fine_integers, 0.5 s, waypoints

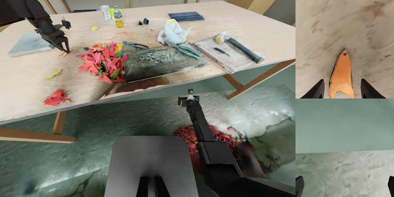R 562 -283 -289, 83 -10 -54, -1 -99 17, 99. L 687 488 20, 3 9 -100, -43 -90 -10, 41. Base. Camera 219 23 280, 50 0 -86, 0 -100 0
56209,-28289,-28915,26305,1044,14153,9917,68651,48812,1955,-29675,6801,-161,4149,0,0,0

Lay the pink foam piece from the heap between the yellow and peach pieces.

56247,-28334,-28818,26253,1031,14133,9917,68190,48718,2275,-29729,6823,274,4163,0,0,1
